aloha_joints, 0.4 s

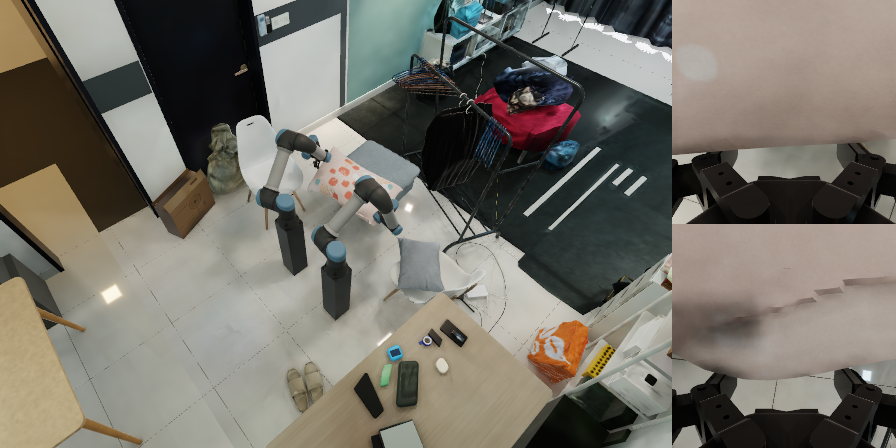R joints -185 -37 106 -175 -70 -105, 656 -88 458, 29 32 -90, 92 17 35, 82. L joints -156 -37 89 -148 -101 -261, 604 615 477, 16 -15 -98, -96 -26 -12, 85. Camera -817 -1176 2728, 39 45 -80, 75 -66 0
[-2.717, -0.647, 1.562, -2.578, -1.771, -4.549, 1.00, -3.230, -0.648, 1.849, -3.051, -1.217, -1.839, 0.97]

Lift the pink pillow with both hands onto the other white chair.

[-2.727, -0.606, 1.434, -2.454, -1.755, -4.554, 0.99, -3.201, -0.635, 1.740, -2.919, -1.225, -1.820, 0.97]
